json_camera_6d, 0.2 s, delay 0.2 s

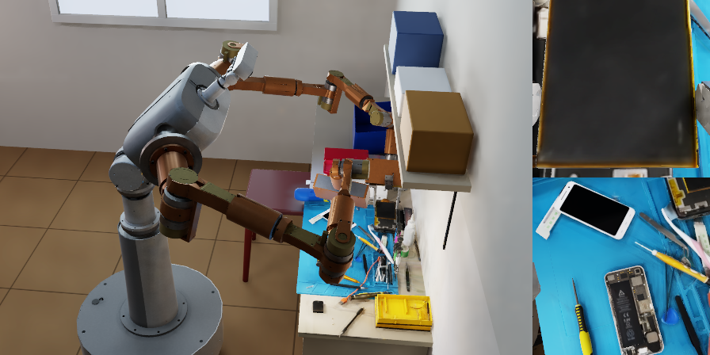R 242 81 1903, 20 38 90, 93 21 -29, 78. L 404 90 2090, -9 100 3, -99 -9 12, 66. Base. Camera 1325, 0 -83 -56
{"right": {"position": [0.242, 0.081, 1.903], "rotation": [0.305, -0.900, 0.311, 0.932, 0.214, -0.294], "gripper": 0.078}, "left": {"position": [0.404, 0.090, 2.090], "rotation": [-0.120, 0.024, -0.992, -0.989, -0.091, 0.117], "gripper": 0.066}, "base": [0.000, 0.000, 0.000]}

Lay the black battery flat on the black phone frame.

{"right": {"position": [0.242, 0.081, 1.903], "rotation": [0.303, -0.901, 0.311, 0.932, 0.213, -0.293], "gripper": 0.077}, "left": {"position": [0.403, 0.110, 2.105], "rotation": [-0.121, 0.028, -0.992, -0.988, -0.095, 0.118], "gripper": 0.060}, "base": [0.000, 0.000, 0.000]}
